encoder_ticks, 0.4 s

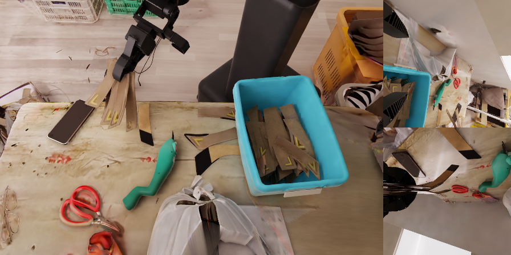R joints 4 -37 41 -110 71 30 16, 464 -154 166, 89 20 -40, 35 23 91, 9. L joints 37 11 58 -141 7 41 -70, 267 435 319, 75 -32 -57, -41 -91 -2, 94. Camera 609 315 723, -30 -34 -89, -75 67 0
2091,1625,2511,801,2859,2393,2225,9,2473,2170,2713,449,2132,2518,1256,94

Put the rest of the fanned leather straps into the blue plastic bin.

2065,1586,2560,645,2896,2324,2342,0,2473,2170,2713,449,2132,2518,1256,94
